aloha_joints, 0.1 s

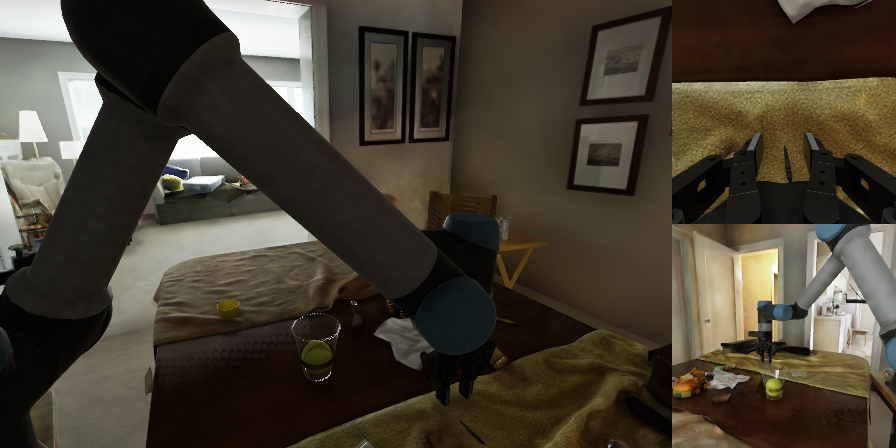R joints -215 -58 102 -134 -90 -104, 576 -238 59, 0 0 -100, 94 -35 0, 37. Camera 126 -455 478, 63 73 -26, 76 -65 -1
[-3.749, -1.011, 1.774, -2.332, -1.570, -1.818, 0.44]

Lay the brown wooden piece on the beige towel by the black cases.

[-3.743, -1.022, 1.775, -2.323, -1.570, -1.796, 0.44]
